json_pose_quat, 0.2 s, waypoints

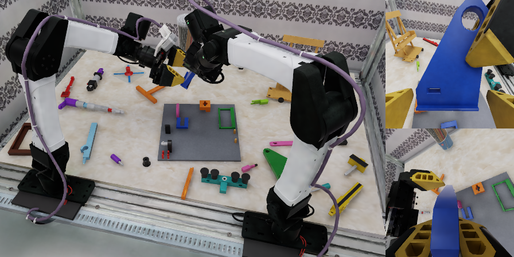R 317 -15 232, 63 36 -69, -5 -87 -50, 12. L 341 27 198, -2 -96 -28, -99 -1 12, 92. Camera -433 -181 755, 69 17 -70, 23 -97 -1
{"right": {"position": [0.317, -0.015, 0.232], "rotation": [0.234, -0.914, 0.110, -0.314], "gripper": 0.012}, "left": {"position": [0.341, 0.027, 0.198], "rotation": [0.455, 0.594, -0.536, 0.391], "gripper": 0.092}}

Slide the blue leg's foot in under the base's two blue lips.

{"right": {"position": [0.319, -0.014, 0.240], "rotation": [0.237, -0.911, 0.110, -0.319], "gripper": 0.000}, "left": {"position": [0.342, 0.057, 0.198], "rotation": [0.456, 0.602, -0.533, 0.383], "gripper": 0.093}}
